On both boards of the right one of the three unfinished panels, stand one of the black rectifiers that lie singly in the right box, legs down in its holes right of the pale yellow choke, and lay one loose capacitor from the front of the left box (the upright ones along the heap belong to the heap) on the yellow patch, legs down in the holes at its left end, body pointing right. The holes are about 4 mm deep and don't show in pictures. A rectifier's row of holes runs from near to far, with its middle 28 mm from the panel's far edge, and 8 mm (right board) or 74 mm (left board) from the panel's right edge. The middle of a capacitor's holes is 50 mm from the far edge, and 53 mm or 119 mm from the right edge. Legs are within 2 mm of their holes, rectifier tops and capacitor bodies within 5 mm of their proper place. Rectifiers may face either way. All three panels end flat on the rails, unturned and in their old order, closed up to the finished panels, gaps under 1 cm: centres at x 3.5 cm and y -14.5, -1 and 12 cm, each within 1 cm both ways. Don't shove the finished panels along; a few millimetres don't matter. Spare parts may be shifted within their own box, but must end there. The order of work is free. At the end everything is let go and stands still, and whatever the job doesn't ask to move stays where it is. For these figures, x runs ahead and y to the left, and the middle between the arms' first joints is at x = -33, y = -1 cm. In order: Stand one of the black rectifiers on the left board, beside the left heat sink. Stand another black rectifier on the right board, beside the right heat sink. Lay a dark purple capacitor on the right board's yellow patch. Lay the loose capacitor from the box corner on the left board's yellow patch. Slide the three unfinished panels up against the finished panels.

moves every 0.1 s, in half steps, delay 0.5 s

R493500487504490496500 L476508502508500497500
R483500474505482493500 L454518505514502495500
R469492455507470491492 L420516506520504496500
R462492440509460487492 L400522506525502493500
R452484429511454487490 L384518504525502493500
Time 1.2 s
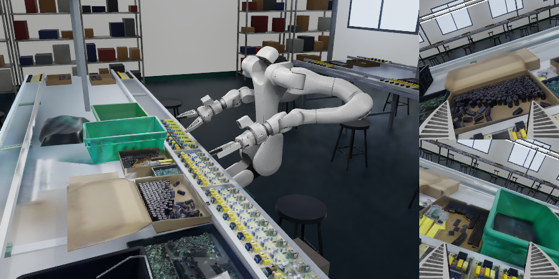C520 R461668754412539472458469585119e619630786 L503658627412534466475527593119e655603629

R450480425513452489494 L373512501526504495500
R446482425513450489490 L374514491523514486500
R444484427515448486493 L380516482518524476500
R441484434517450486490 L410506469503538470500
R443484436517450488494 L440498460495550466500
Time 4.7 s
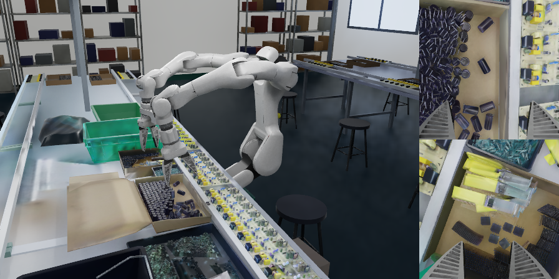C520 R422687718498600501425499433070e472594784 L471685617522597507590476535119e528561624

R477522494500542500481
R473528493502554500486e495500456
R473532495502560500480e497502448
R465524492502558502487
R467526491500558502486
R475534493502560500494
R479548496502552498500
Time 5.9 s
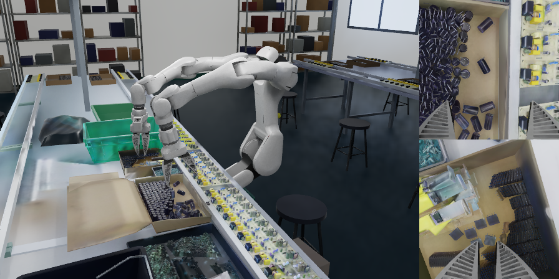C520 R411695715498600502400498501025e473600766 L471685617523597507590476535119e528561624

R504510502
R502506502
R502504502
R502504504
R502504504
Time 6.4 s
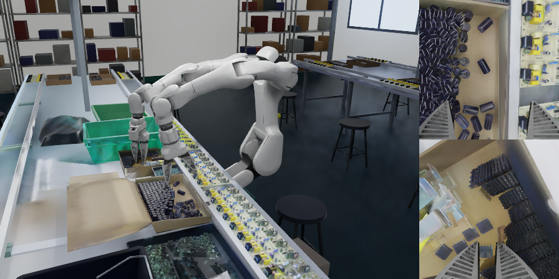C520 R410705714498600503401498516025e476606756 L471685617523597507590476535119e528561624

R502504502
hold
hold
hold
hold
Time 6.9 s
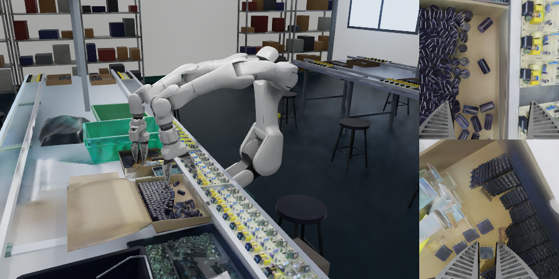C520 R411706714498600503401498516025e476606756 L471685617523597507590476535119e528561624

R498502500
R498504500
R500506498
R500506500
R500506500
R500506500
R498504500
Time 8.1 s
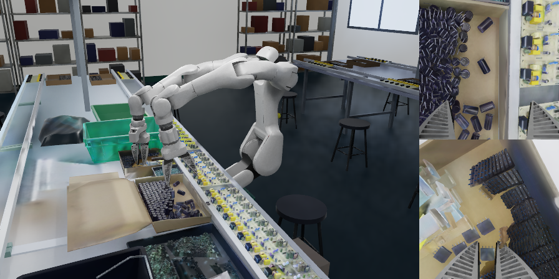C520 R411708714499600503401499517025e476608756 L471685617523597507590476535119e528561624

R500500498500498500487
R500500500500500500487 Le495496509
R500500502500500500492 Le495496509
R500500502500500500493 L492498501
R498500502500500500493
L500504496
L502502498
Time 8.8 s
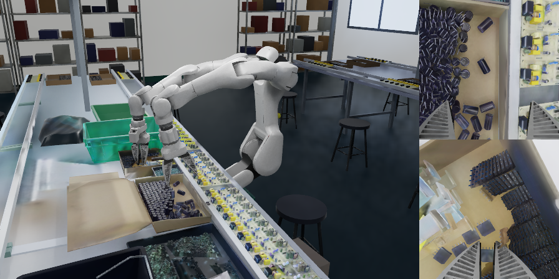C520 R411708714499600502401498516019e476608756 L472685617523597508590476536119e528561624

R504494498 L501498508506500503495
R504488498 L498494518511500505495
R500464500 L495488527517500510487
R498444500 L494484537522500514490
R502440498498484500490 L496480537522500514486e530478477
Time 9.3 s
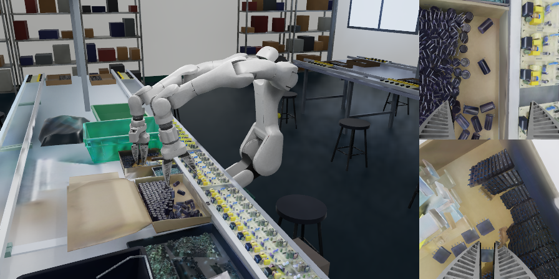C520 R411708714499600502401498517019e476607756 L471685617522597507590476535119e528561625

R504446500494466501490 L496480537522500514491e526480483
R504432502490442503490e481432588 L490476535522500514486
R505416506489426507490e486422596 L492478537524500514491
R517420490485422510490 L494482537524500514486
R519440490484420516490 L496482537524500514490
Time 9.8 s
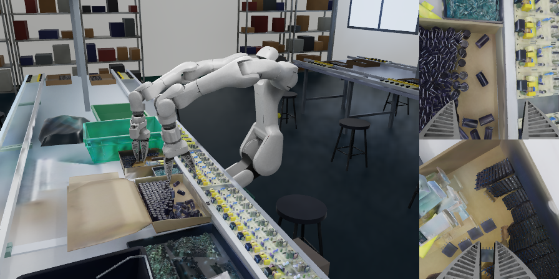C520 R412701713499600502401499514019e475603760 L471683624516597519592479532101e533559620

R525460491482422520490 L496482537524498514485
R529468489480422520490 L496482539524498514491
R533474489480422520490 L496484541524500514487e526508479
R537478486480422522490 L496484541524500514491e524512479
R541482486480424522490 L494484541524500516487
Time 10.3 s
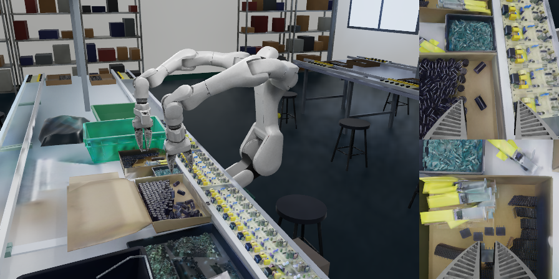C520 R416686711498600491409494459019e472590780 L469678634505592538595484528076e540557614

R541484486480424522490 L495484545524498516492
R541488488483424526490 L499488544526498513491
R543492490483424528490 L497488545526500515494
R545494487483426530490 L497494545524500516493
R545500489485428534490e507528513 L499494546524498514500
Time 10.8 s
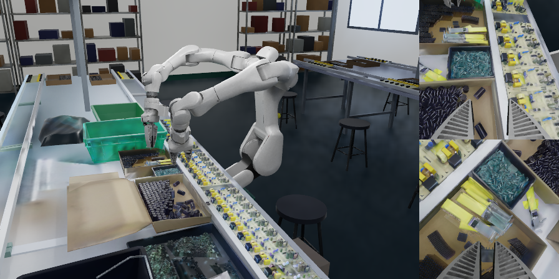C520 R425679704494595469459470414019e476587799 L467673644494583555596490525052e547560608

R543502490488432535490e509532513 L499496546524498514500
R546514497491436533490 L499498546522498514500
R544512495491440533490 L499500546521500512500
R540508494490444535490 L499500546521500512500
R537508492490446537490 L499504544522498514500
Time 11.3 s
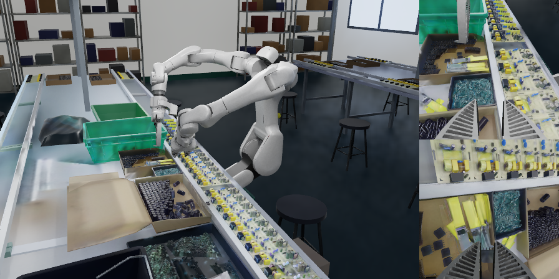C520 R435674697498587450530453417019e479589806 L466669655483568571597498525038e552567603

R533506491488446537490 L499502546522498514500
R533504487486444540490 L501502546521498512500
R533502487486442542490e527528531 L499504546519498510500
R539502484486440544490e527530529 L497508547515500509500
R543510488486438544490 L495508545513500507500e490542505
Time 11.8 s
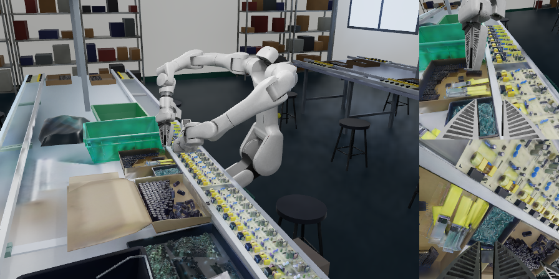C520 R446674692502581441581464454019e482595810 L464668666475552582597506525037e553576600

R535506488487450533490 L494508535508500503500e494530503
R523502492490464523490 L500518524
R508504497495482513490 L499510512
R500504502501496506490 L500504504
R495506507
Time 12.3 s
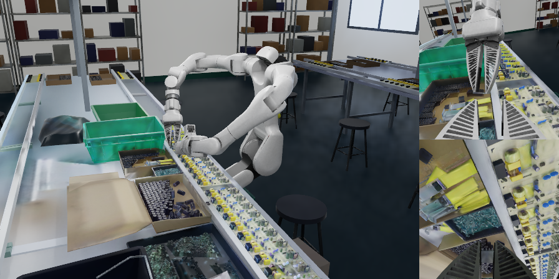C520 R457673687506574433600497506019e488600817 L463667678470535589595512528037e551585601

R492506505
R490504505
R490504505
R492502503
R496500500
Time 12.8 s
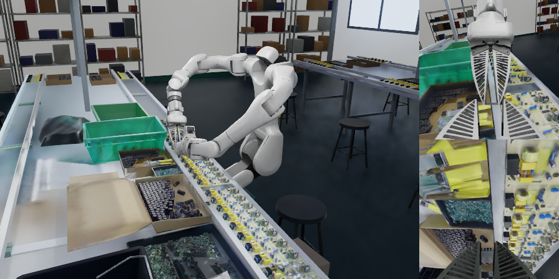C520 R463673685511571431596511527019e490602820 L462669682469533589595512528037e550588601

R498500500
hold
hold
L499502506
L497504510
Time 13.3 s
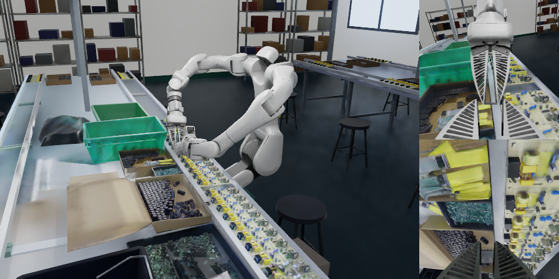C520 R462674686510572431596512527019e490602820 L462669682469533589595512528037e550589601

L497504514500500502500
L500506516
L500504516
L499504514
L499502510
L499502506
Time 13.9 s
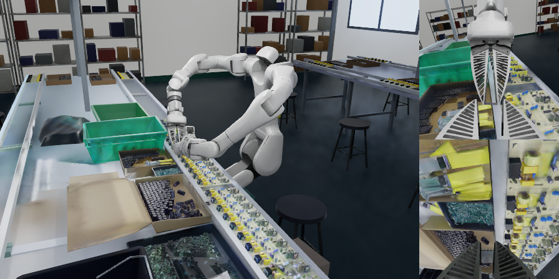C520 R462674686510572431595512527019e490602820 L462669683469533589595512528037e550589601

L500502504
hold
hold
hold
L500500500500500500474
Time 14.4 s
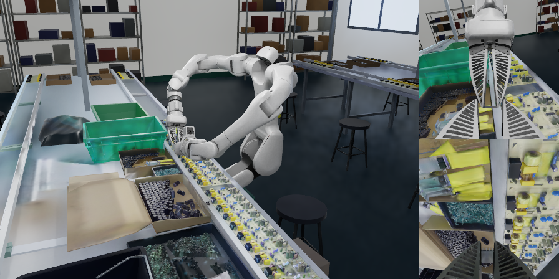C520 R462674686510572431595512527019e490602820 L461670685469532589595513528037e549589602

L500500500500500500474
L500500500500500500490
L500500500500500500492
L500500500500500500492
L500500500500500500492
R500500500500500500514
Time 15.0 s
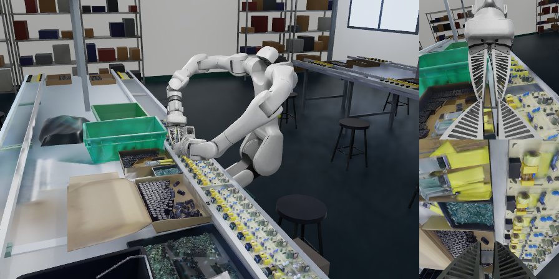C520 R462674686510572431595512527019e490602820 L461670686469532589595513528020e548590602

R500500500500500500514
R500500500500500500511
hold
hold
hold
hold
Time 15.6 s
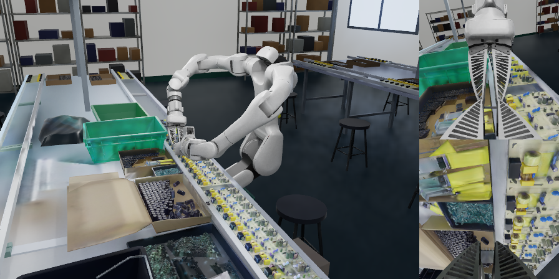C520 R462674686510572431595512527025e491602820 L461670686469532589595513528020e548590602

R499494508
R497486514
R497470528
R496456537
R471472531508512495506 L503500506496498498490
R452494523515526488506 L503502510489498495490
R434504521526544477514 L501498512483496494490
R416508527535556472512 L499498514481496494490
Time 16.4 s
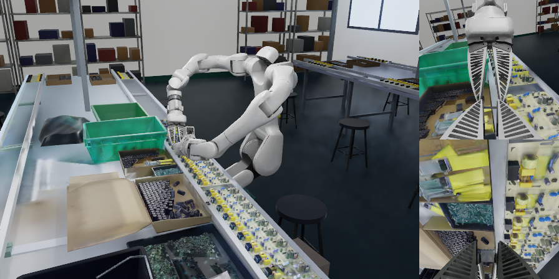C520 R462672688510572431595512527031e491601821 L461670686469532589595513528020e549589602

R413510529539560472517 L500496516481496492490
R416510527539558470512 L498496516479494492490
R436510521531556473513 L500496516479496492490
R451508513524556475508 L502496516479496492490
R477514512516550478507 L502500516479496492490e504462504
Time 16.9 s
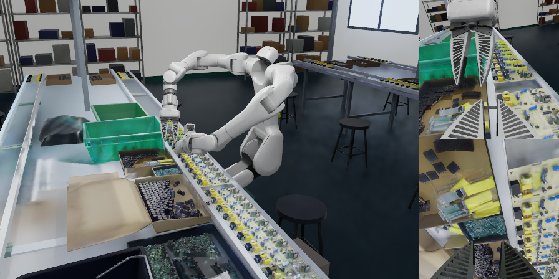C520 R448670696502581441600500504042e487597816 L463672689469541586595511528020e551584601

R489512509512544483500 L502498520479496492490e499462508
R493508507509540485500e493472475 L504502520477496490490
R490502505505538489500e497464488 L504502522477496490490
R479488496501544494500 L502500522477496492490
R484492498503548492500 L506502523475496491490
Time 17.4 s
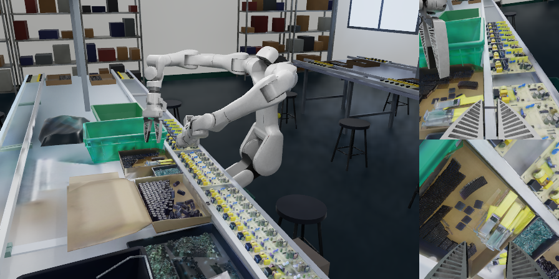C520 R426674705496594467586486451062e473592791 L464673693470558576595509530020e552572601

R488498503503556490505 L506502523473496491490
R490500505503564490505 L509504525473498489490
R495502509503572492500 L509506525471498489490e450462557
R497504510503574492500 L509510525471496489490e446466566
R503506514503574492500 L512518523471496487490
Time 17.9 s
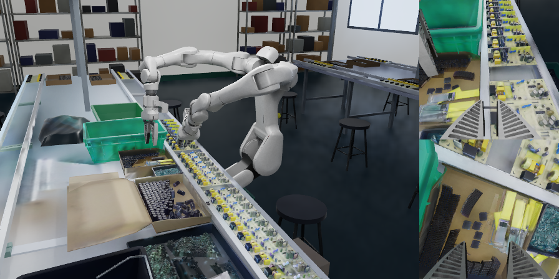C520 R423678710496597477560484421064e472587786 L465675698473574562594507533020e548562606

R506508516503574492500 L508516521471496487490
R508510515501574490500 L504524518475498491490
R508512517501576490500 L503536514481498494490
R508514519503578490500 L503536508489500495490e471522527
R510514519505578489500e497484488 L502532504e483528506
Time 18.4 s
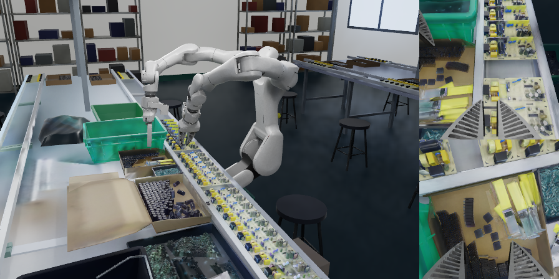C520 R420681716492599487504487401068e474584791 L467677705479589541593505536020e537552620

R512516519505578489500e494486481 L505540493506500501490
R506508516503578492500 L505542489515500505490
R507508511503562494500 L503532492514498503490
R509512507503544494500 L504518496510498501490
R510508499499522494500 L504508500
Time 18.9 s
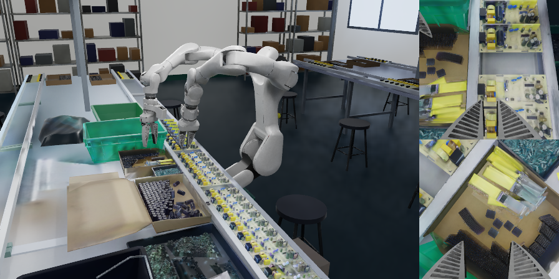C520 R421684723493600496441492420068e474583794 L467683708484595527593505536020e527550634

R510506495498508496500 L504502500
R511502493
R511502493
R511502493
R511502493
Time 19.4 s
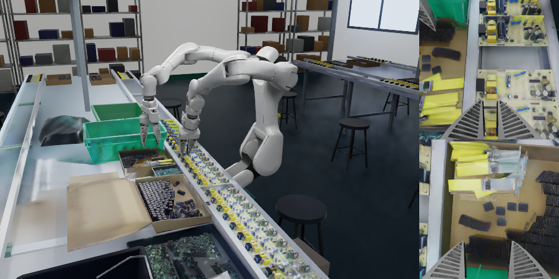C520 R422686728497600503409498459068e473582790 L467691706482592533593505537020e528557627

R506502497
R504502498
hold
hold
hold
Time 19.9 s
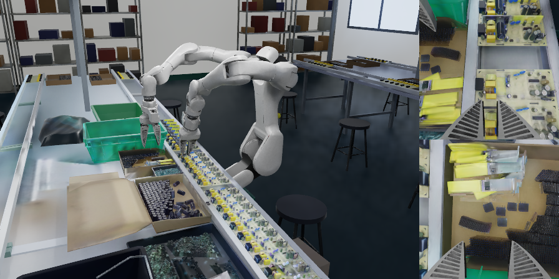C520 R422686728497600502408498461068e473583790 L467691706482592534593505537020e528558626

hold
R495510492500500500488 L500502500
R488520483500500500488 L500502498
R483536472500498500468 L500502498
R478548462500498500476 L500504498
R480564464502498500487 L500504498
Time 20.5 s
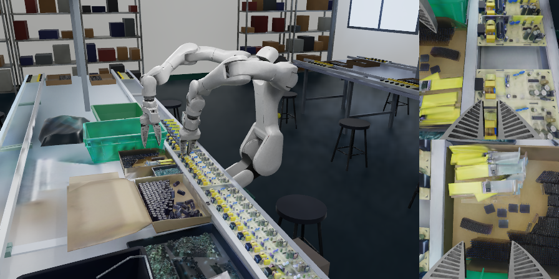C520 R423686728498600502408499461068e473583789 L468691707482592534593504537020e528558626

R483576468e496544444 L502504500
R492566481 L500506500
R503550494 L500506500
R504530500 L500506498
R502518502 L498504498
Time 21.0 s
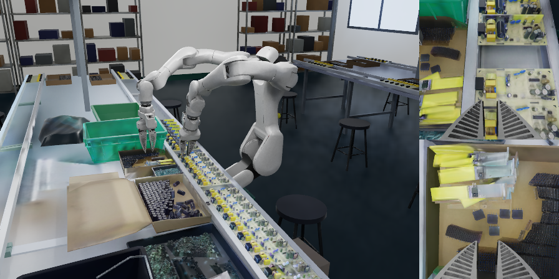C520 R419694722498600501408498462028e472588783 L468691706482592534593505537020e528558626

R500508502 L498504500
R502504502 L496504500
L498506500
L498506500
Re498488498 L498504498
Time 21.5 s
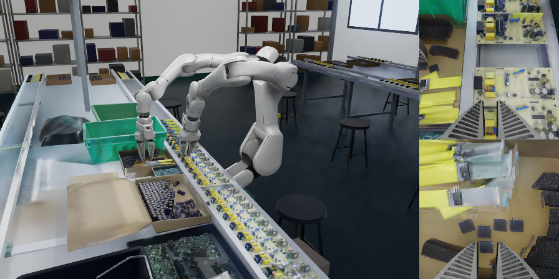C520 R417706718498600502408499461028e472595775 L468692706482592534593504537020e528559626

Re498488498 L498504498
R496494496 L498504498
R496498498
hold
hold
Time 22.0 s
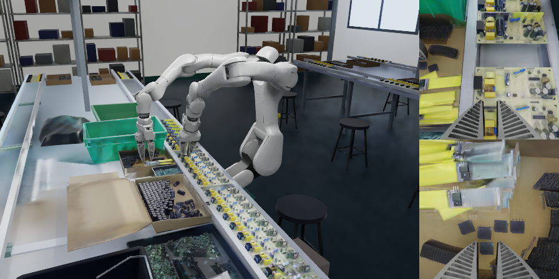C520 R417707719498600502408499461028e472596775 L468693706482592535593504537020e528559626

hold
hold
hold
hold
L498504498
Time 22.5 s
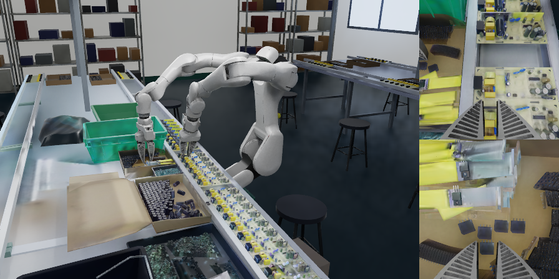C520 R417706718498600502408499461028e472595775 L468693706482592535593504537020e528559626

L498504498
L498504498
L498506498
L498506498
L500506498
L500504498
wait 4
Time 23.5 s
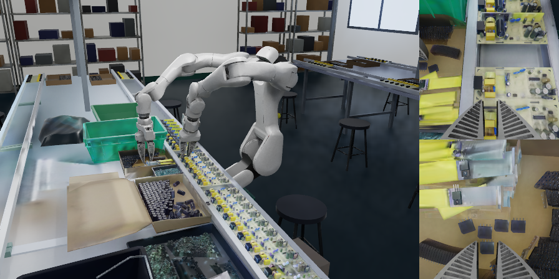C520 R417706719498600502408499461028e472595775 L468693706482592535593504537020e528559626

R500502500 L500502498
R500504500
R502506500
R502508500
R500508500 L500500500500500500514
R498506500 L500500500500500500511
R496504498 L500494500500500500508
R496504496 L500488500
R493504495 L500468500
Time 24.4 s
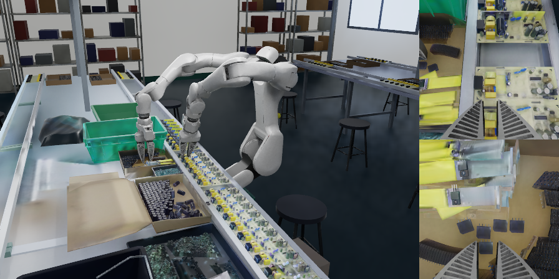C520 R416707718497600502408498461028e472595774 L468693706482592534593504537020e527560626

R489504495 L502448504
R489504495 L504438498
R492504497e499494490 L507436489
R496502496e499490494 L500438466519504508500e572504422
R499502494 L495442448536508516500e612542376
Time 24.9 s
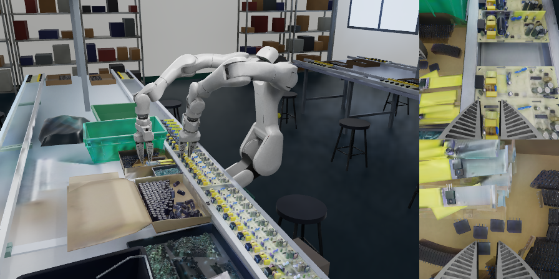C520 R415707718498600502408499461028e472596773 L468692706482592534593505537029e528559625

R503502494 L494460440548506517500
R505502491 L494470444550506519500
R507502491 L492478446548504519500
R509504491 L491480449546504517500
R509504491 L493486450542506516505
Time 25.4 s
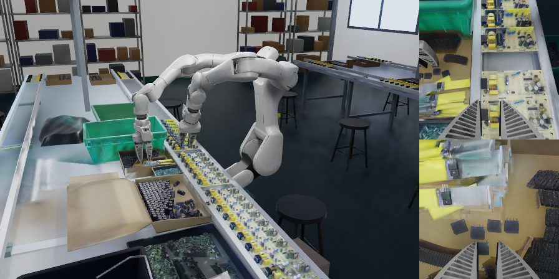C520 R414707717499600502408500461028e472595771 L467678701479589541594506534029e538555618

R509502491 L495492452538506516505
R509502491 L495492456538508516500
R509504491 L494492460540508516500
R507504493 L493506491527506509500
R507504493 L496518519513504505500e477548510
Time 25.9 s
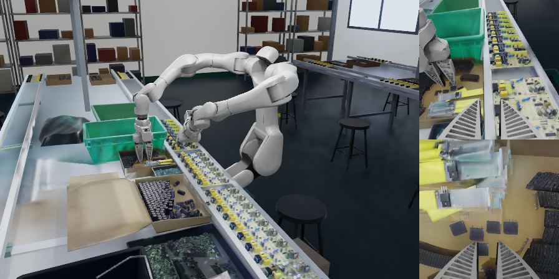C520 R414707717497600503408498461028e472595771 L465670688470561573595509531030e559573598

R508504495e500490498 L498506522506504501500e492526505
R508504495e500490498 L507508509
R507502493 L504502504
R508502495
R508502495
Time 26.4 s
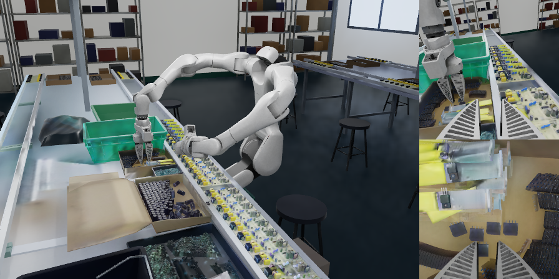C520 R414707716497600503408498461028e472595770 L462668680468535588595512529033e555589599

R508504495
R508504497
R506502497
R506502497
R506504497
R506498497
R506492497
R511492505
R512496515
R508498519
